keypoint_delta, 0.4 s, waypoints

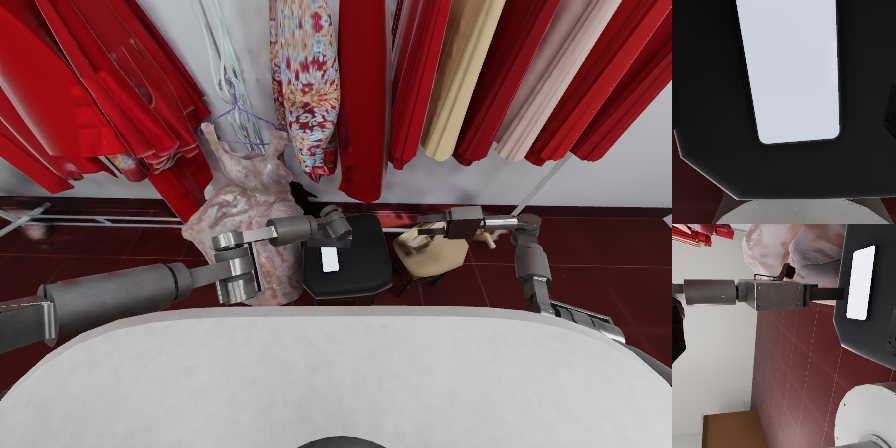R 301 681 449, -94 30 14, 32 94 11, 94. L -35 884 454, -4 100 9, 100 4 0, 94. Base. Camera 980, 0 83 56, 100 0 0

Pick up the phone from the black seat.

R492519497506479493481478482 L502508508495503493496500485 B500500500
